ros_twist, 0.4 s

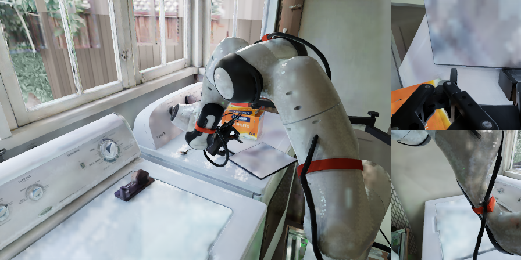R 339 -515 32, -60 -54 -59, 43 40 -81, 57. Camera 130 475 606, 34 -83 -44, -93 -38 0

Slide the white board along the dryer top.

twist: {linear: {x: -0.020, y: 0.018, z: 0.000}, angular: {x: 0.00, y: 0.00, z: 0.00}}
gripper: {position: 0.058}
